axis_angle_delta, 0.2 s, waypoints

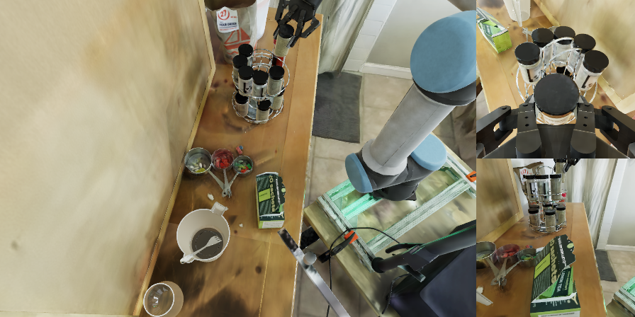R 408 -287 253, 44 54 -72, 82 -57 8, 40. Camera 483 448 891, 4 -45 -89, -100 -8 0

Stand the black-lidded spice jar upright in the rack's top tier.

position: 1.7 1.0 -0.4; rotation: 0.54 0.46 -0.70 6.7; gripper: 0.0
